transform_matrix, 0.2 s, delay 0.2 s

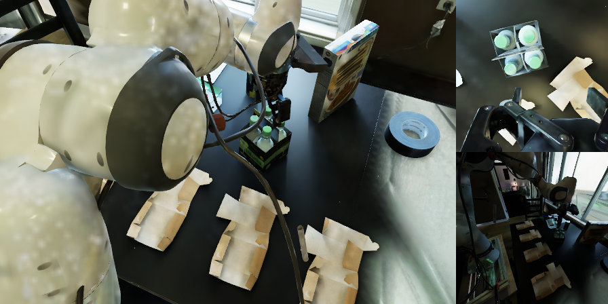R 616 -123 264, 1 -2 -100, -77 -64 0, 88. Camera 0 -175 955, 56 14 -81, 24 -97 0
matrix: 0.635 -0.772 0.008 0.616 -0.772 -0.635 -0.015 -0.123 0.017 0.004 -1.000 0.264; gripper: 0.088

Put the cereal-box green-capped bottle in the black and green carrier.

matrix: 0.636 -0.772 0.014 0.619 -0.772 -0.636 -0.017 -0.124 0.022 0.000 -1.000 0.265
